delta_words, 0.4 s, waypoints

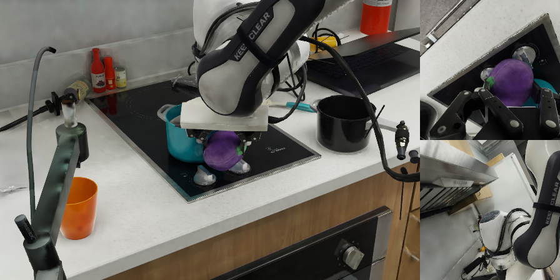R 24 545 952, 2 95 30, -100 -1 9, 63. Camera 599, 0 48 88, 100 0 0

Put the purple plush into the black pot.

R right 87 up 77 away 7 tipnear 6 close 41
